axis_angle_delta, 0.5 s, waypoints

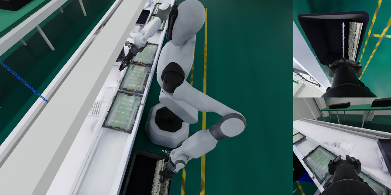R 440 -44 199, 52 48 -71, 57 -81 -13, 23. L -67 671 -56, 21 50 -84, -97 -1 -24, 2. Camera 22 701 1052, 13 -52 -84, -97 -24 0

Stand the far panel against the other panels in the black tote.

right position: 0.0 0.0 -0.1; rotation: -0.07 0.04 1.00 1.0; gripper: 2.4
left position: -1.1 0.4 -2.5; rotation: 0.01 0.99 0.13 3.3; gripper: 0.0
